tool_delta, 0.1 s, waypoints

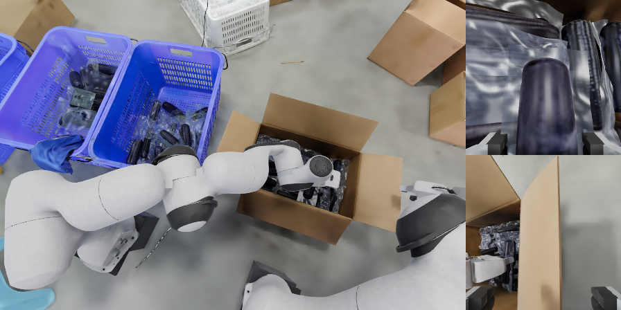R 618 747 117, -51 80 32, 76 59 -26, 78. L 342 909 206, 24 97 7, 93 -21 -31, 58. Camera 1036, 0 94 33, 100 0 0

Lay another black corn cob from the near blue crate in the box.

R500500500499500500500 L502505482500500500501
